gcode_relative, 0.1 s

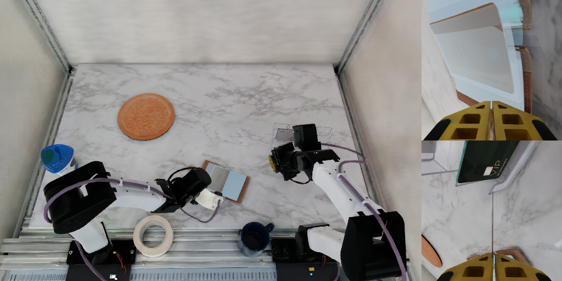R 262 -221 82, 41 34 -85, -79 -33 -51, 0. L 224 4 18, 58 -37 -73, -59 43 -68, 0. Camera -164 -6 944, 51 -2 -86, -1 -100 1

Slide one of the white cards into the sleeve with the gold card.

T1 G91 G1 X-3.4 Y11.4 Z-3.5 A1.3 B-2.3 C3.0 S0.0
T2 G91 G1 X0.1 Y0.3 Z0.0 A0.0 B0.0 C0.0 S0.1
